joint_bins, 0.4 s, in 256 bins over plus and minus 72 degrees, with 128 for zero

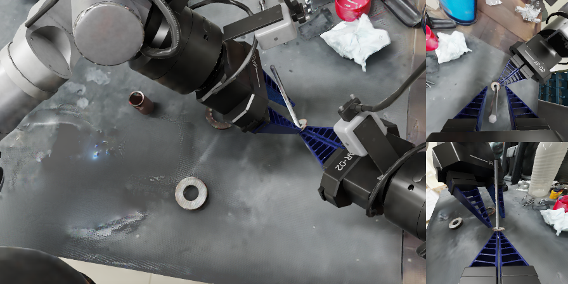R joints -31 -85 68 -120 -56 -15 -81, 347 -132 43, 54 77 -35, 78 -61 -15, 5. L joints -68 26 -45 -80 86 74 103, 362 -116 70, -14 -64 -75, -90 -22 37, 43. Camera 142 -181 717, 27 24 -93, 6 -97 -23

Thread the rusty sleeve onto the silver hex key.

128 128 128 128 128 128 128 0 132 133 129 121 129 128 128 108
